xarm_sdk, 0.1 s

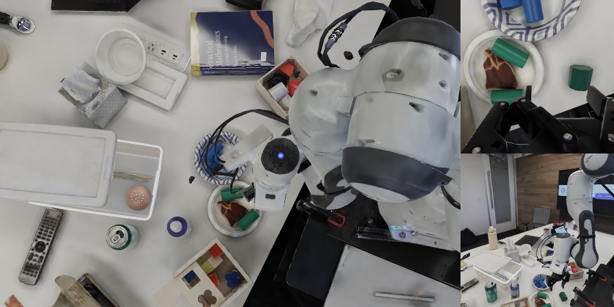R 328 76 96, 1 2 -100, -50 -87 -2, 74. Camera 355 257 1264, 7 -19 -98, -93 -38 0
arm.set_servo_cartesian([327.9, 76.3, 96.5, -178.9, 0.1, -30.1])
arm.set_gripper_position(709)

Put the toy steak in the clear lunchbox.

arm.set_servo_cartesian([348.2, 116.4, 85.9, -180.2, 0.1, -28.2])
arm.set_gripper_position(710)
